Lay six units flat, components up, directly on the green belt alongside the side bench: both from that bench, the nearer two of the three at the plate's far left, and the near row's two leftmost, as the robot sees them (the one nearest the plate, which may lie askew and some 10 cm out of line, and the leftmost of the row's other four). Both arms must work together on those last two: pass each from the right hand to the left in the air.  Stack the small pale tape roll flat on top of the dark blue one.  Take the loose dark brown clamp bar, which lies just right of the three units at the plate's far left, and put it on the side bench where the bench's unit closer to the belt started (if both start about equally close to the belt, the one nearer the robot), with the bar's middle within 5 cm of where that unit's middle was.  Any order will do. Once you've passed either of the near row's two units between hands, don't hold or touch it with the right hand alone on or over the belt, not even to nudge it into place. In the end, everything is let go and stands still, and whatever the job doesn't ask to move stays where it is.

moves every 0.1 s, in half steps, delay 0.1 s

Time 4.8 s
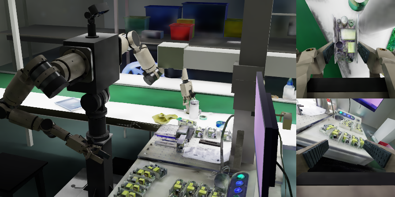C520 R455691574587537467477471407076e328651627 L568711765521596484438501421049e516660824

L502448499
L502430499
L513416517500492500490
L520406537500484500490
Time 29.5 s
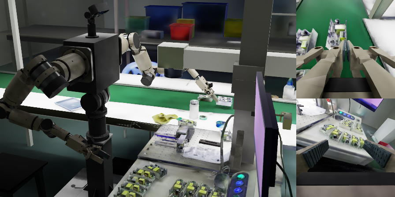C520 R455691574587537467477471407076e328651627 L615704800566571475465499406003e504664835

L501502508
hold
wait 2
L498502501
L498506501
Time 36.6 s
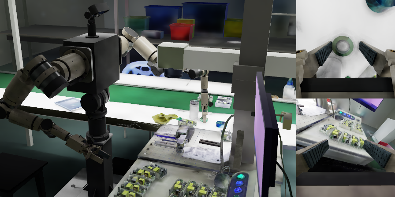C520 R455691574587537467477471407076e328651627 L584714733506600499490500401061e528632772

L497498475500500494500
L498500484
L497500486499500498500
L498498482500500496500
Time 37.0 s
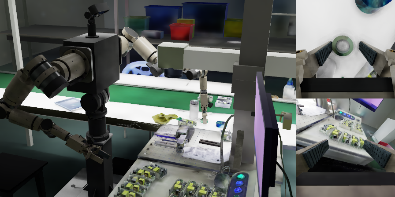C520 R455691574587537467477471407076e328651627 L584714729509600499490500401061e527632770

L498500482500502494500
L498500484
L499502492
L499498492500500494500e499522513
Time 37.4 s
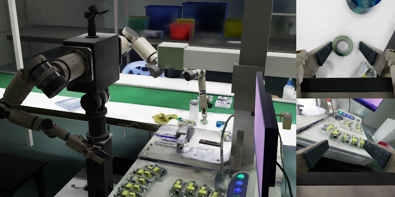C520 R455691574587537467477471407076e328651627 L584714725512599499489500401061e525635769

L498498490498500490500e495540521
L497502491498500490500
L498502490499500492500
L497502492499500492500
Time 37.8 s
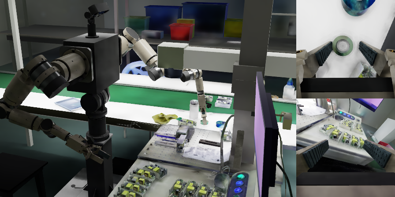C520 R455691574587537467477471407076e328651627 L583714723519598498489500401061e524640771

L498500494500500494500
L498502494500500494500
L500500494498500490500
L500500496498500490500
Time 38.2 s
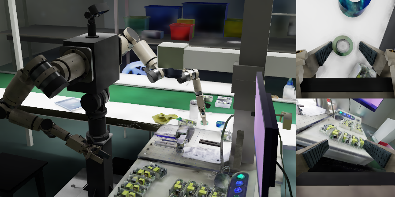C520 R455691574587537467477471407076e328651627 L583713722525597497490500401061e523644772

L499500496499500492500
L499500496499500492500
L499502496499500492500
L499502496499500492500
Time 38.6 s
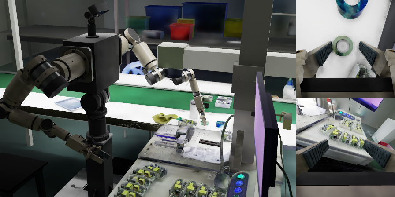C520 R455691574587537467477471407076e328651627 L583713721532595496490500401061e521649774

L500500496499500492500
L502496493499500481500
L502494489497500469500
L500500494498502482500
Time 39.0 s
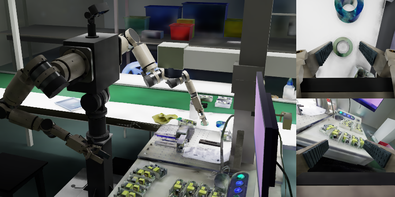C520 R455691574587537467477471407076e328651627 L584712719544590496490500401061e518653776

L497504499
hold
hold
L500500500500500500460
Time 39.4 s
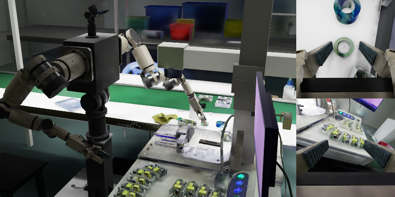C520 R455691574587537467477471407076e328651627 L584712719548588495489500401061e516657778

L500500500500500500460
L500500500500500500460
L498500501500500500460
L500500500500500500460
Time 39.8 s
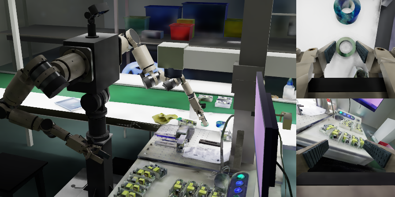C520 R455691574587537467477471407076e328651627 L584712719548588495489500401046e516657778

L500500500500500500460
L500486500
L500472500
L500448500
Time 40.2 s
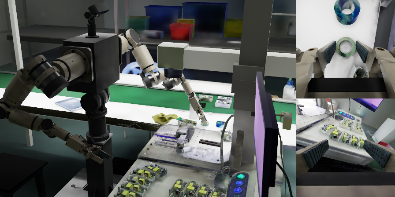C520 R455691574587537467477471407076e328651627 L584711719548588495489500401046e517656778

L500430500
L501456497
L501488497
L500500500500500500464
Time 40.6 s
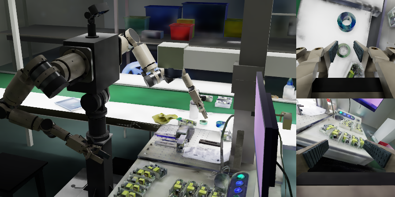C520 R455691574587537467477471407076e328651627 L584701719548588495489500401027e519653777

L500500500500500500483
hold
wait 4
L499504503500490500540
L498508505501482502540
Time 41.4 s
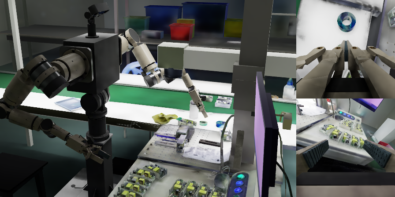C520 R455691574587537467477471407076e328651627 L584701719548588495491500400004e519653776

L497506503501484502540
L497504503500484500535
L497506503500484500521
L497506503498486501510
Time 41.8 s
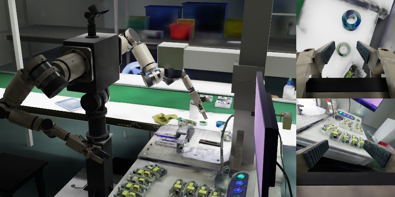C520 R455691574587537467477471407076e328651627 L583703720547588502504500400056e517652773

L499504503498488501500
L499504503501490502500
L499504503501490502500
L499504503500490500500
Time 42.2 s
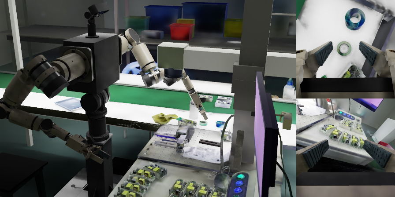C520 R455691574587537467477471407076e328651627 L583704721546589506513500401061e517651770

L499504503500490500500
L497504503500490500500e510488498
L499502503500492500500e511488500
L501500504500492500500
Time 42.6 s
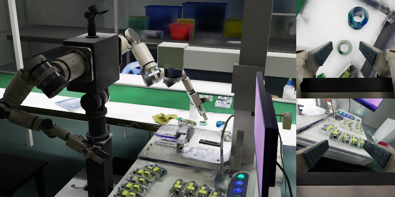C520 R455691574587537467477471407076e328651627 L582705721545589509520500402061e517650769

L499502503500490500500
L499504503500490500500
L498504501501492502500
L499504503501492502500
